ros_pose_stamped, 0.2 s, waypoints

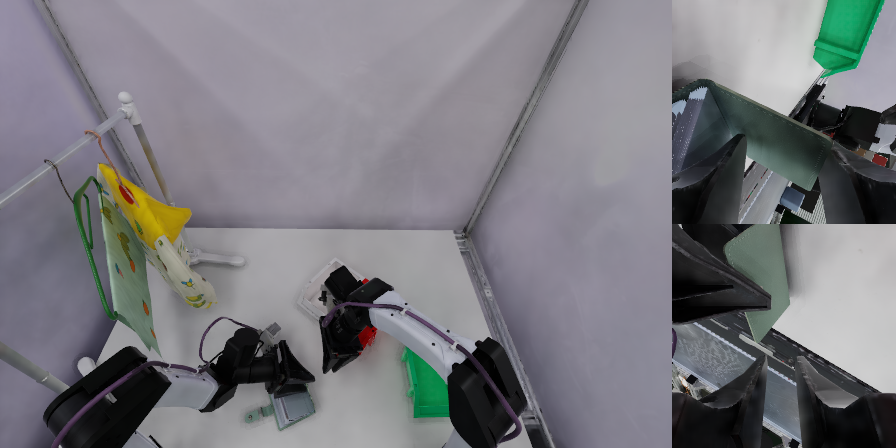R 203 -46 129, -14 44 -89, 23 -86 -46, 20. L 190 13 57, 21 -86 -47, 18 -44 88, 45. Camera -59 -36 893, 68 -3 -73, -1 -100 3
right_pose: {position: {x: 0.2034, y: -0.0460, z: 0.1286}, orientation: {x: -0.963, y: -0.131, z: 0.040, w: 0.234}}
right_gripper: {position: 0.0199}
left_pose: {position: {x: 0.1900, y: 0.0135, z: 0.0566}, orientation: {x: 0.846, y: 0.131, z: 0.042, w: 0.514}}
left_gripper: {position: 0.0453}

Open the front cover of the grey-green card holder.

right_gripper: {position: 0.0190}
left_pose: {position: {x: 0.1999, y: 0.0027, z: 0.0654}, orientation: {x: 0.838, y: 0.120, z: 0.067, w: 0.527}}
left_gripper: {position: 0.0452}
